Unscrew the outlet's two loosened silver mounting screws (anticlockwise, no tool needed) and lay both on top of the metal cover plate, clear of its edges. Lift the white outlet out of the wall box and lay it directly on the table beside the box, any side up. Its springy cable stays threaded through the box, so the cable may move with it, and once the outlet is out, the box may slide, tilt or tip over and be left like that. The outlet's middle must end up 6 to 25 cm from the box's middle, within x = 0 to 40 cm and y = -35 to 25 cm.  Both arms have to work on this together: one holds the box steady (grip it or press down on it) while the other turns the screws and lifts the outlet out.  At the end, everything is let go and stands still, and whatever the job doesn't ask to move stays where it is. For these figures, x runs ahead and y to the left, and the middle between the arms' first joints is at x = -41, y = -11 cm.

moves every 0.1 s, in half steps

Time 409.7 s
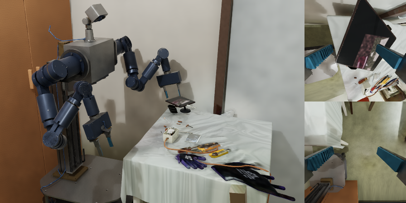C520 R446691599528595490464500407092e387670588 L536690793527596488589471465091e475664778

R507498508503502501500 L504492492499506498500
R517494513504504501500 L508486487501510497500
R523494517504504501500e523480481 L511482483501512497500
R521494518504506501500e520474472 L511482483501512497500
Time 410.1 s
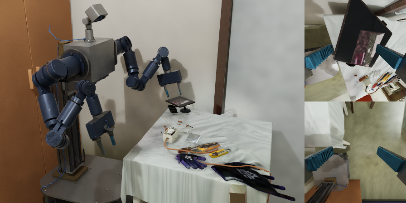C520 R449691603527596492460503408092e390668587 L538687790528595487586469460091e477663778

R517492511 L508486487501510497500
R517492513503504501500 L507488485501510497500
R521494516504506501500e522478484 L506488481501512496500
R521494518504504501500e518472474 L507488478501512496500
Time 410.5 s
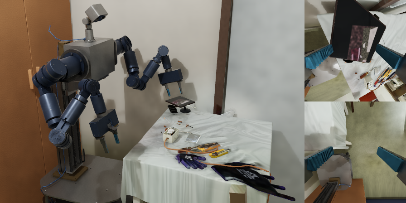C520 R453690606525597493457505410092e395665585 L539684786529594485582467453091e478662777

R519494512503504501500 L506490476501512497500
R517494511 L504492482501510497500
R517494513504504501500e516480486 L502494482501510497500
R521494516504506501500e519474481 L503494478503512497500
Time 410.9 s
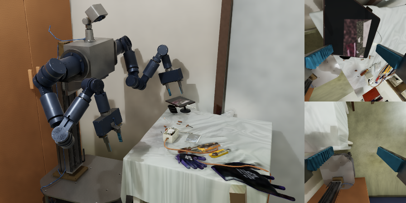C520 R456690609524597495454507412092e399662583 L540681781530594482577465446091e478661776

R520494514504504501500 L504494475502514495500
R521494516504504501500 L504494475501514496500e503508509
R515494512 L503498484501510497500e507508513
R515494514504504501500e514478486 L501500485501510497500
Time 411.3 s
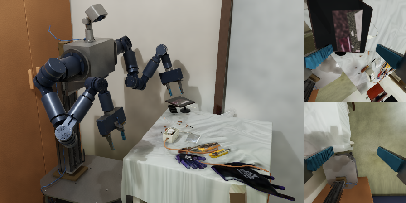C520 R459689613523597498451509413092e403660583 L540680776531593479570463439091e478661776

R519496517505506502500e517474483 L501498478501512497500
R522494513504506501500 L501496474501514497500
R522494515504506501500 L503498473501514496500
R514496510 L503500484501508497500e505510515
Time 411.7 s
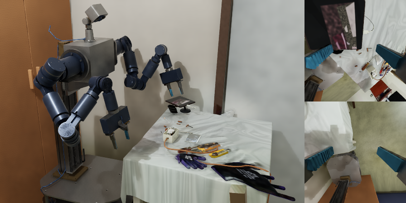C520 R463689616521598500447511416092e407657583 L540679770532592477564461433091e477662775

R515496512504504501500e512484492 L501500485501510497500e507512519
R518496515504506501500e516480492 L502500480502514495500
R520494514504506501500 L500500475502514495500
R521494518507506502500 L499500473501514497500
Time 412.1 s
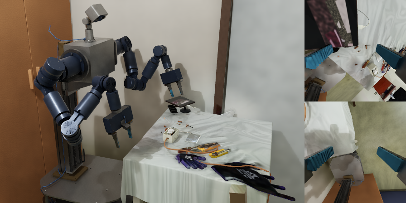C520 R466690619519598502443513419092e410655583 L540678766532591475556460428091e477663777

R512494511 L502502487502508499500e509510518
R514496510502502499500 L502502487501510497492e511514524
R518496515504506501500 L501502478501514496492
R521496518507506502500e518488502 L499502473501516496500
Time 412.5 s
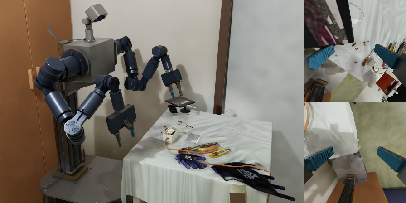C520 R469690622518598505440515422092e413655585 L540678761532591472549459423085e478664779

R521496516505506502500e517488500 L500502477502516495500
R521496516504506501500 L500504477502514495492e508512523
R519496519506506500500 L500504475501516496492e510514528
R519496519507508502500 L498504475501518496500
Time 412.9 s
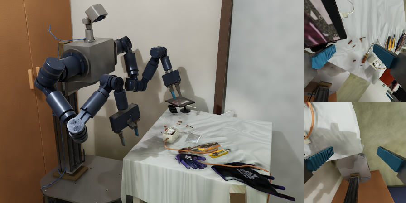C520 R473690626516598508435517426092e416653586 L540678755531589468537457418079e479666782

R519496517505506502500 L498504477501514496500
R519496517506506500500 L498504477502514495493
R521496516507508502500 L498504475502518495493e513510525
R521496518507508502500 L500506475501518496500e518510532
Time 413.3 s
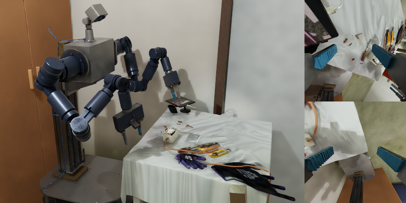C520 R477690630515598512431519430092e419653589 L539678749531588464525456414074e479667784

R518496515504506501500 L500506483501514497500
R518498515505506502500 L498506482501514496492
R519496517507506502500 L498506475502518495492
R519496519509508501500e512508523 L497506473502518495500e515506524
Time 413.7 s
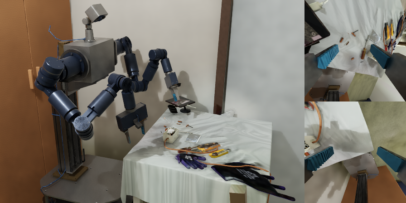C520 R481690633514598516427521435092e422653591 L538679744529587461514456411067e480668786

R515496514506506500500e510510522 L500506481501514496500e516506528
R515498514505506502500 L498508484502516495493
R521498516507508502500 L498506477502518495493
R521498518509508501500 L497506473501520496500
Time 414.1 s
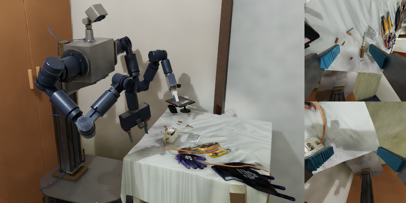C520 R483691636513597519424522439092e424654595 L538679739528586458502456410062e482669789

R515496512504506501500 L498506484501514496500
R515496512505506502500 L498506484501514496492e511502519
R519498517508508504500 L496508478502518495492e514502521
R521498518509510501500e510506522 L498510477502520495500
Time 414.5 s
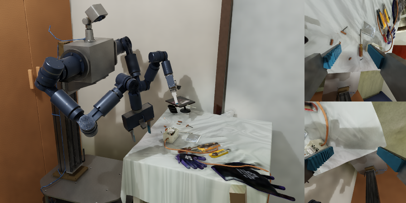C520 R487691640512596523419523446092e426654597 L537680734525585454487456411055e484669792

R512496511506506500500e507508519 L500506487501512497500
R513498512507506502500 L499506485501514496493
R518498515508508504500 L496508478502520493493
R519498519509510501500 L496510476502522495500
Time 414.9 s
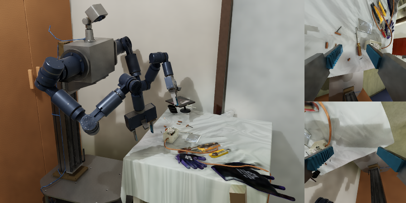C520 R489692642511596527416524451092e427655601 L536681730523585452476457413050e485669793

R521498518509510501500 L498510475501522496492
R521498516510510503500 L498508475500522494492
R518498515510510503500 L497510480502520493500
R521498516510510503500 L497510480502522493492
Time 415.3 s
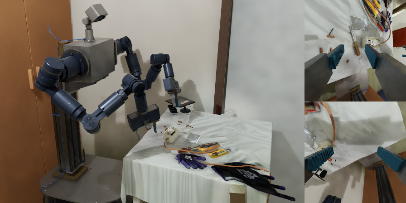C520 R494693646512594533411525461092e429655603 L535682724518584448458459419041e487668794

R521498518510510503500e510504522 L496510478502524493493
R518496515509510501500e507504521 L497510480502520495500
R516498515510510503500 L497510480502522495492
R519500517510512503500 L496510478502526493492
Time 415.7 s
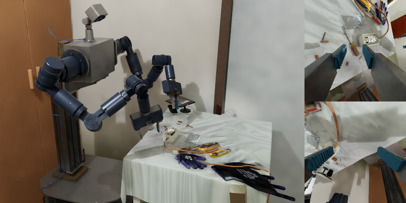C520 R497693650512592538408525470092e430656606 L534683719513583446442463428033e490666795

R516498515507510502500 L498510484502520495500
R516498515510508503500 L498510484502520495492
R521498516512512504500 L496510478502526493493
R515498512509510501500 L497508484501518496500
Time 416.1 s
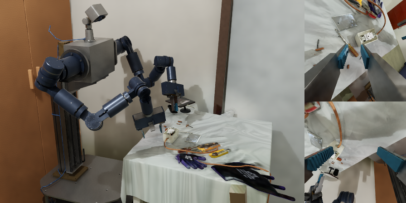C520 R501694653513589543405524479092e431656609 L533684714508583445429466438026e492664795

R515498512509508501500 L497510484502520495492
R521498516510512505500 L497512480504528492493
R515498512507508502500 L500508487501518496500
R515496512509508501500 L498510488501518496492
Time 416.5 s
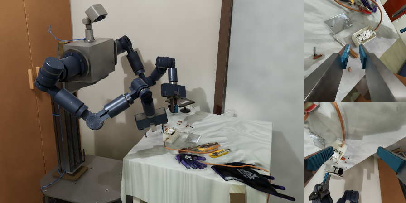C520 R504695656514587548403523488092e431657610 L532686710503583445418470451018e495661795

R518498515512514504500 L496514482504528492492
R519500517512516504500 L496512478504530492500
R518500515512514504500 L497512480501530491500
R518500515512514504500 L495512480501530491500
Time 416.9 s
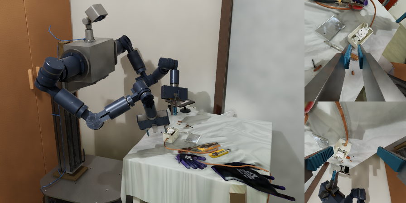C520 R507696659517583553402519500092e431658612 L531688705496584446407477471013e499658794

R518498515514514504500e500508519 L496512482504528492500
R518498515514512504500e500510519 L497512484504528492500
R515500514512512504500 L497512484502528493500
R509498507507508502500 L499508492501516497500
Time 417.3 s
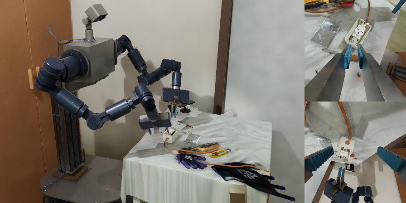C520 R510697662519578559402516511092e431659615 L531690702491586449402483490013e502653792

R509496507506508500500 L500506494502514495500
R513498508509510501500 L499510492502522493500
R510498505507508502500 L500508494501516497500
R508496506507508502500 L501508496501514497500
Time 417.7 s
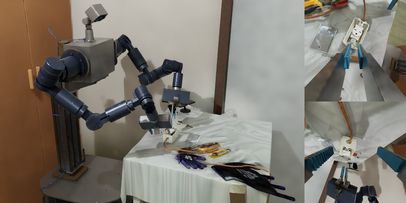C520 R512697664522576562403513518092e430661616 L530691700487587452401487503013e503649790

R512496509508510504500 L497508492502520495500
R508498506507508502500 L498508494502516495500
R508496506507506502500 L501506496501516496500
R508496506507508502500 L501508496501518496500
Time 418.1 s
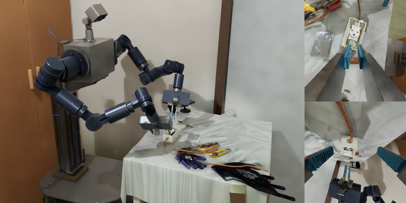C520 R513698666523573564404509525092e429662617 L529693699484587454402491517013e505646788

R510496505507508502500 L501506496502516495500
R508496504507508502500 L501508496502516495500
R508496504507508502500 L501508497501516496500
R506498504507506502500 L499506498501514497500
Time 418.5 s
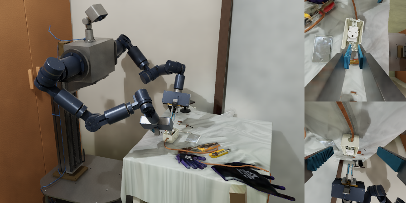C520 R514698667526571566405506531092e428663618 L529693697482588457405494529013e505642785

R505496502504504501500 L500506500501510497500
R505494502504506501500 L502504499501510497500
R507494502506506500500 L503508501501512497500
R507496502506506500500 L502506499501512497500
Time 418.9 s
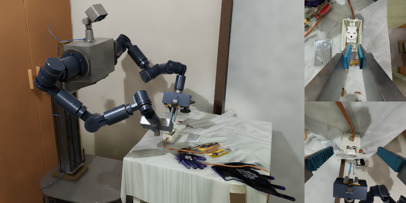C520 R515698667528568567406504535092e427664618 L529694696480589459408496538013e506639783

R507496502504506501500 L502506499501510497500
R504496501
R504494501504504501500 L501504502501508497500
R504494501507506502500 L501506502501514496500
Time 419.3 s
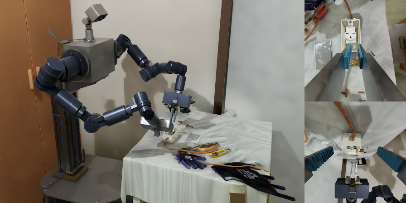C520 R515699668529567568408501538092e426665619 L528694696479590461411499545013e506637782

R504496501507508502500 L502506499501516496500
R504496501504506501500 L502506499501510497500
R504496501
R505496502 L500504500
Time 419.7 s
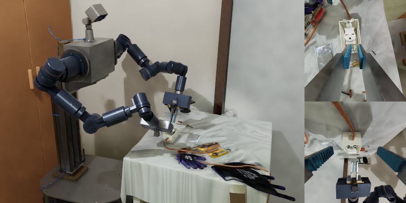C520 R516699669531565569409499541092e426666619 L528695695478590463414500551013e506634780

R506494500 L500506500
R504494501 L503506501
R504496501 L503506501
R504494501 L501504502
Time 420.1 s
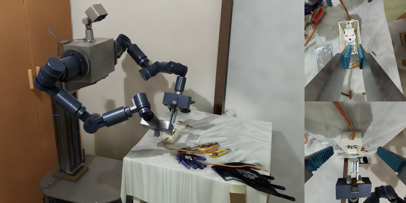C520 R516699669531565569409499541092e426666620 L528695694478590463414500551013e506634779

R504494499 L501504504
R504494499 L504506505
R504494499 L503504503
R504494499
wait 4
R504510505 L502504499
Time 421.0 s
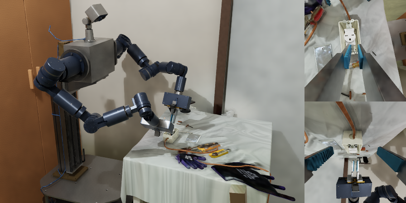C520 R517699669531565569409499541092e426665620 L528696695478590463414500551013e506634779

R508518512 L504506499
R511522513 L504506499
R508518512 L502504499
R508514510 L502504499
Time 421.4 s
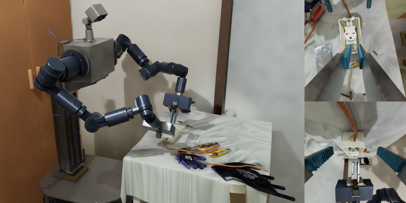C520 R519702672531565570409499542092e427665621 L529697695478590463414500551013e506634779

R508516512 L503506497
R508516512 L504506499
R508514510 L502504499
R504508505
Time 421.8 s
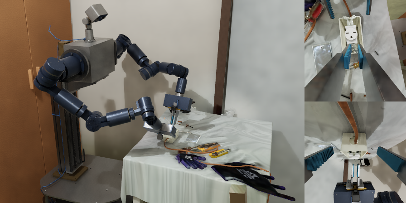C520 R520705674531565570409499542092e428665623 L529698694478590463414500551013e505633778

R504506505 L502502499
R505508507
R505510509 L502502499
R505510507 L501504497
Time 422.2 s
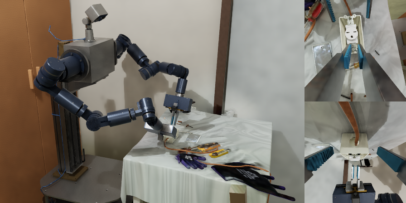C520 R521707675531565570409499542092e428664624 L530699694478590463414500551013e505633778

R504508505
R503504503 Le508492504
R503504503500500500493 Le508492506
R502506506500500500493 L503502501
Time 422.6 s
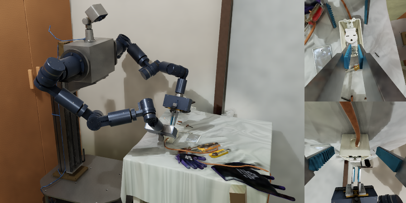C520 R522708676531565570409499542087e429664624 L529698693477590462414500551013e506632778

R502506506
R503504503
R501504504 L502502499
R501504504
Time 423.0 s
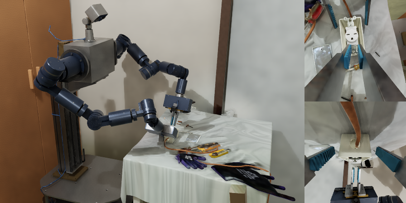C520 R522709677531565570409499542086e429664625 L529699693478590463414500551013e506631778

R501504504
R503502503500500500493
R503502503500500500493 L502502499
R501504502
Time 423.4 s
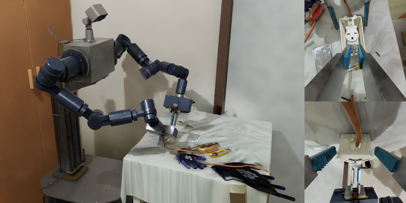C520 R523710677531565570409499542081e430663625 L529699693478590463414500551013e506631778

R501504502 L500502500
R501502504
R501502504
R501504504500500500493 L502502499
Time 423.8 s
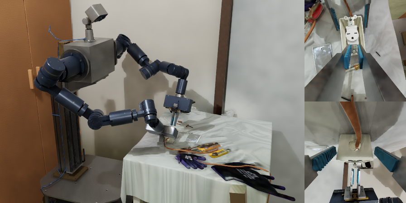C520 R523711678531565570409499542079e430663626 L530699693478590463414500551013e506631778

R503504501500500500493
R501502502500500500486
R500500500500500500486
R500500500500500500486
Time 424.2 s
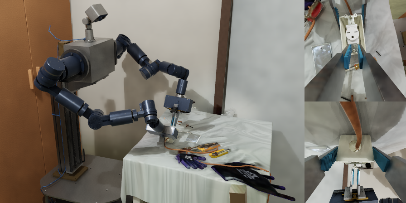C520 R523711678531565570409499542062e430663626 L530700694478590463414500551013e506631778

R500500500500500500486
R500500500500500500486
R500500500500500500493
R500500500500500500493
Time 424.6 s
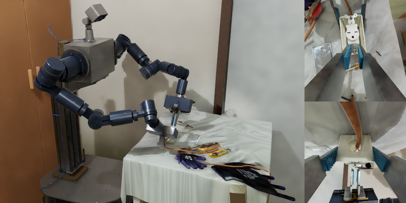C520 R523711678531565570409499542061e430663626 L530700694478590463414500551013e506631778

R500500500500500500493
hold
R500502500
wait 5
L500502500
L500504500
L500506500
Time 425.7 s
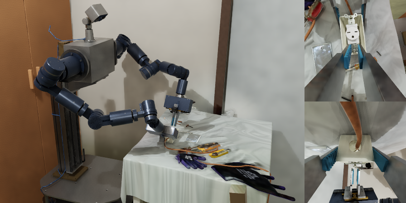C520 R523711678531565570409499542061e430663626 L530700694478590463414500551013e506631778

L500506500
L502506499
L502506499
hold
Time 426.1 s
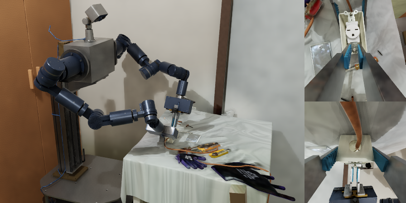C520 R523711678531565570409499542061e430663626 L530701694478590463414500551013e506631778

L500504500
L500504500
L500506500
L500506500
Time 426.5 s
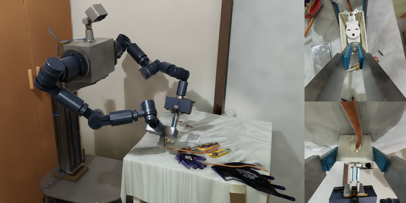C520 R523711678531565570409499542061e430663626 L531702694478590463414500551013e506631778

hold
hold
L500504500
hold
hold
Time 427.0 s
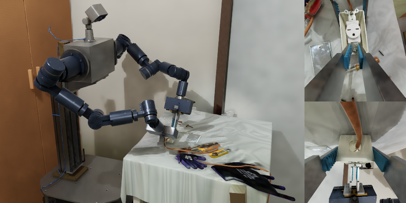C520 R523711678531565570409499542061e430663626 L531702694478590463414500551013e506631777

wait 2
L498502501
hold
L498502501
hold
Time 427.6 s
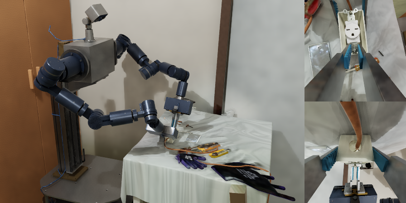C520 R523711678531565570409499542061e430663626 L530703694478590463414500551013e506631777

hold
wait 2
L500500500500500500495
L500500500500500500495
L500500500500500500495
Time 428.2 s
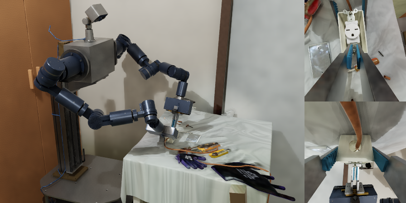C520 R523711678531565570409499542061e430663626 L530703693478590463414500551007e506631777

L500500500500500500495
L500500500500500500495
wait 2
L500500500500500500505
hold
